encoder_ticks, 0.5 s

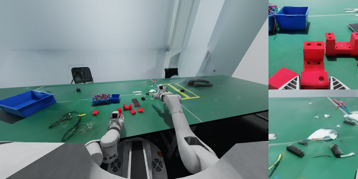R joints -68 1 -1 -102 -1 -55 -1, 511 -220 121, 90 0 -44, 0 -100 0, 119. L joints 106 34 28 -141 -40 31 58, 227 155 66, 89 8 -45, 8 -100 -1, 37. Base. Camera -242 25 574, 89 0 -46, 0 -100 0
1276,2059,2039,882,2042,1419,2039,119,3254,2439,2364,439,1587,2397,2713,37,0,0,2048

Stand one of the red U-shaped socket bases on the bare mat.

1276,2059,2039,882,2042,1419,2039,119,3219,2263,2425,537,1715,2418,2736,0,0,0,2048
